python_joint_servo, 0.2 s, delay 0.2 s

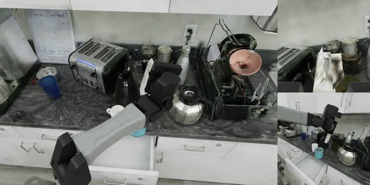R joints -35 108 102 -7 -54 3, 498 -181 457, 93 33 -13, 30 -92 -24, 18. Camera -2 -255 944, 65 16 -74, 24 -97 0
arm.servo_j([-0.612, 1.892, 1.773, -0.116, -0.942, 0.051])
arm.gripper.move(0.018)

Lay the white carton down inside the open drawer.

arm.servo_j([-0.640, 1.757, 1.826, -0.595, -0.719, 0.196])
arm.gripper.move(0.015)
